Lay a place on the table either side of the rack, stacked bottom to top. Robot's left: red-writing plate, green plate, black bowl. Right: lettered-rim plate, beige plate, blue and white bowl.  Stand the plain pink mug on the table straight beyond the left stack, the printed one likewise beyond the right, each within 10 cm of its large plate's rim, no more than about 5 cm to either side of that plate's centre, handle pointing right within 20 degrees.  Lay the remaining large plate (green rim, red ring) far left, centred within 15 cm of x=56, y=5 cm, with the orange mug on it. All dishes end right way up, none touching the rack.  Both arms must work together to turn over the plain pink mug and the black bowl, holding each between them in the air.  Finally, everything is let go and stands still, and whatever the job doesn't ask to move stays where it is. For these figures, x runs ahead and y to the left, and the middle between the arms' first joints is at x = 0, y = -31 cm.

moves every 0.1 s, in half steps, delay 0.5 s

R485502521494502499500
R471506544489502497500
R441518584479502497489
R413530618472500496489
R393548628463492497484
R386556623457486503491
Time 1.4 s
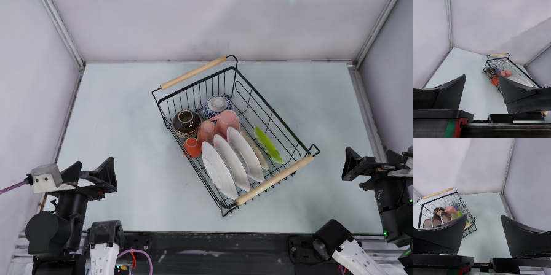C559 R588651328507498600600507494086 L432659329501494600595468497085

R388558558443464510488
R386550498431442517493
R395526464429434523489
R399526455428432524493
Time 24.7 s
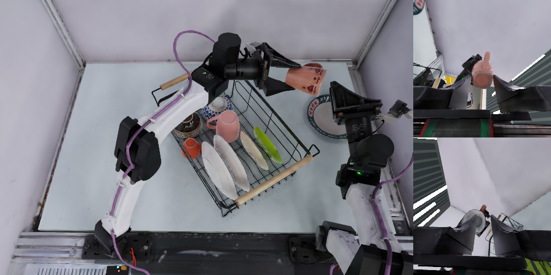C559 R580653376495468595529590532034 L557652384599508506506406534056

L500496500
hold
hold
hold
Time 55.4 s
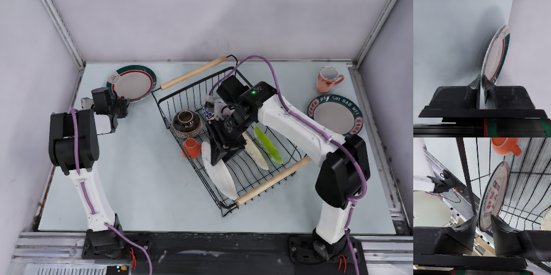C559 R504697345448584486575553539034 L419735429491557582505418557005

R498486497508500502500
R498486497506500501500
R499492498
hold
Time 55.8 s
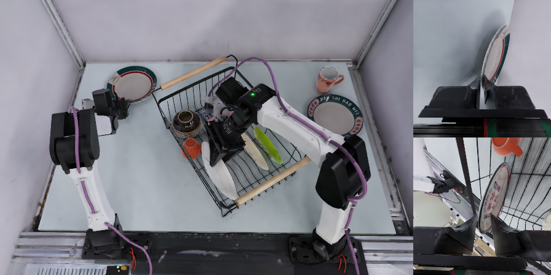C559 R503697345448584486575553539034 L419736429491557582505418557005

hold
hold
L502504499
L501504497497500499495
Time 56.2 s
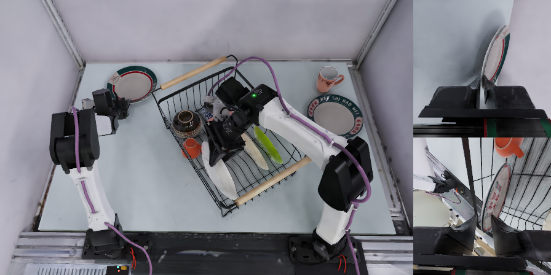C559 R503695344447584489575553541034 L419736430491556582506418557005

L501496502497500499519
L503488508498500501519
L503488508498500501518
L501488509
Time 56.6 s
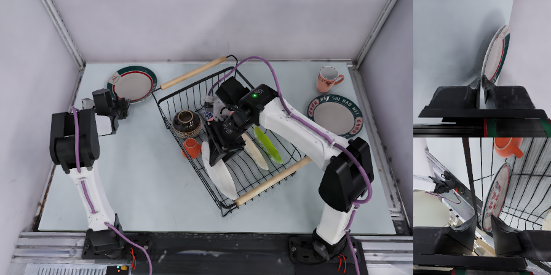C559 R503695344447584489575552541034 L419736430491556582507418557005

R498500501500500500466 L497484480
R498500501500500500466 L495480454496502500500
R498500501500500500479 L495464416492506505500
L500446387487512510500
R502502496497500499495 L495424386488530531500
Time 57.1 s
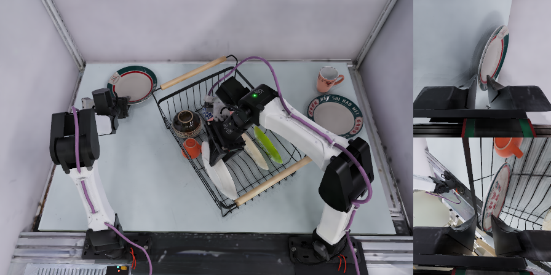C559 R503695344447584489575552541034 L419735430491555583507417556023

R506504494496500498495 L494422388484548550500
R507482493 L494436391480562562500
R510460489495500496495 L498456386473570566500
R506428491502502499495 L499468381468572567500
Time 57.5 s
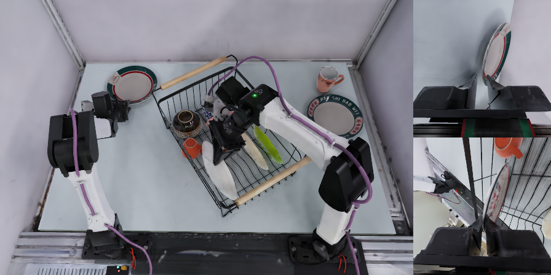C559 R503695344447584489575552541006 L419732422491557582510419557023

R501402494509502504495 L499468378468574567500
R499388494517502508495 L498456379472574569500
R499382491524500511495 L494440384478574570500
R500376496533494515495 L493428387482574570500
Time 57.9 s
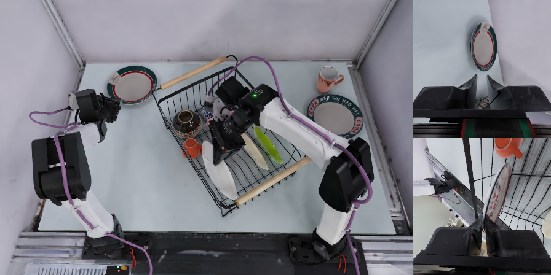C559 R503694344448584489575552541006 L417713411494552585543424549023

R498368501544490518495 L495428386482574570500
R500392514560474517495 L500434382481572571505
R501422528574458513495 L505438379482570573505
R503462536580446507495 L512442379480568574500
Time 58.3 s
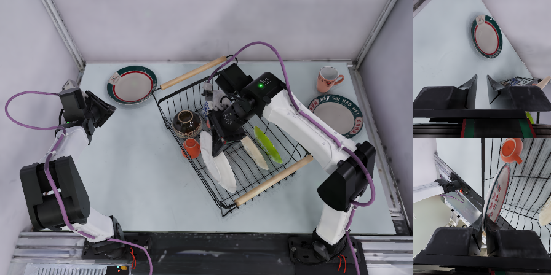C559 R501680345444583496573551545006 L415705398501557582579449535023

R495476545586440506495 L515442380480566574500
R487476548591436510495 L521444386480564574500
R481474549592434511495 L525450388479564576500
R474466549594432515495 L533458395479564576500
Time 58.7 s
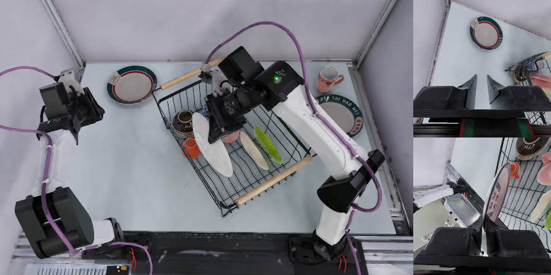C559 R500665346438578508565545561006 L412690386504558581598483507028

R469460552594432519495 L533462397479562576500
R463454554596432523495 L534466403480560578500
R460450553599432526495 L535468408480558578500
R457444552600432528495 L539470415482558577500
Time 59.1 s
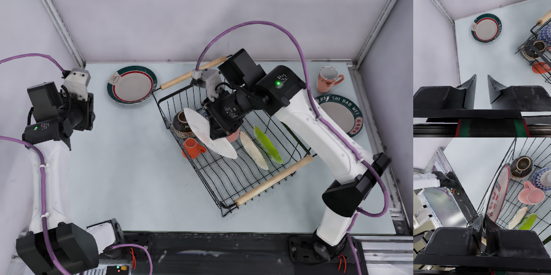C559 R500668350437576514545522587006 L414677374505560580595521479028

R458438554602432531495 L536472421484558576500
R459434559604434534495 L537478427486558577500
R461432562606434538495 L535482431488558576500
R462432568608438541495 L541486437491558576505
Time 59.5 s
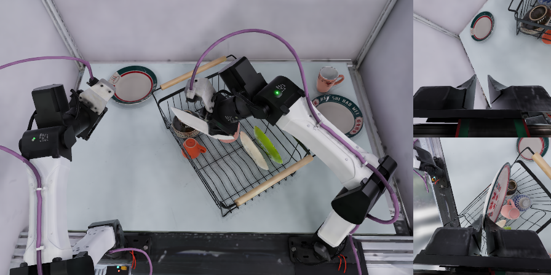C559 R498671356429569518512487598006 L422667363507562578565556449028

R462430568610438545495 L540488442493556575505
R454436562609438547495 L547496450494556574505
R448440553609436550495 L547504454496556573500
R433462539599436549495 L541512463496546561500
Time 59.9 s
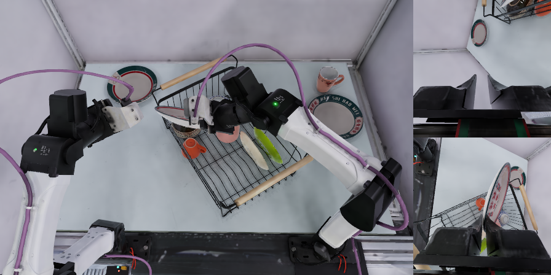C559 R494674360421559516488459590006 L432661357511564576528571436028

R418488527589434548495 L532518468494536551500
R425512511564446535495 L506516480494518536500
R441520499545458526495 L485512483495504526500
R465488493534472521495 L471508487495496519500
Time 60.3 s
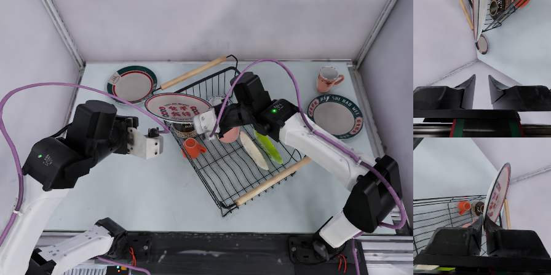C559 R490677369409540512474425560006 L448657350520566573477575438033

R480458494530480521495 L470506486495496515500
R487448494526486519495 L472506485494496513500
R490452495522488517495 L472508485494498513500
R492458495518490514495 L474508485493498511500
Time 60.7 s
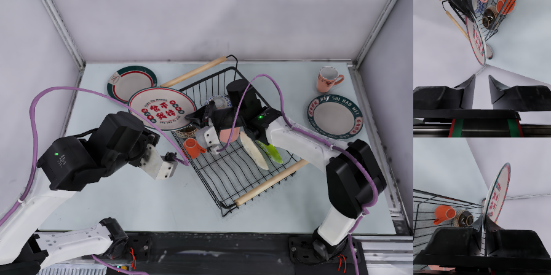C559 R481688372405531499471413541006 L454659349520569570459571442033

R492460495518490514495 L480508487495498510500
R493464497516492514495 L486506490495498508500
R496470498514494510495 L491504494
R500480500509498506495 L496502498
